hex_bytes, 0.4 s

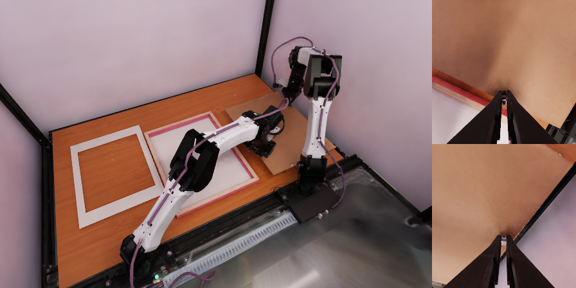R 345 711 867, 0 100 -2, 63 2 77, 7. L 176 717 575, 23 92 31, 78 2 -63, 7. Camera 782, 0 76 65, 100 0 0

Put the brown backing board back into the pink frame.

8157D47F9800800800FFF7DC7E77EF8037F47FAFFF
